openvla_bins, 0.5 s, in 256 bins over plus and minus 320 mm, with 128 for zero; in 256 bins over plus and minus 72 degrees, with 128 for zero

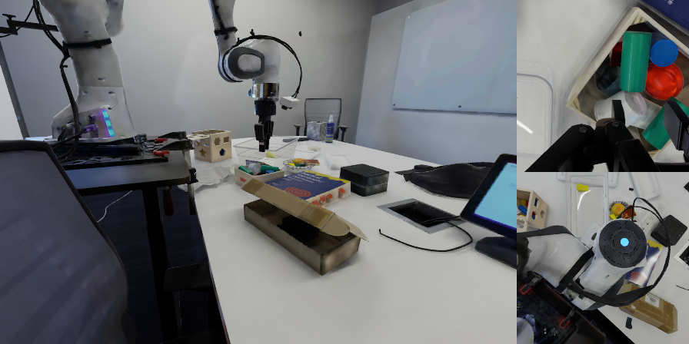R 21 -88 835, -2 95 32, -35 30 -89, 37. Camera 315, 0 -95 -31

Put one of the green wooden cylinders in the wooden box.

131 144 132 129 132 126 109
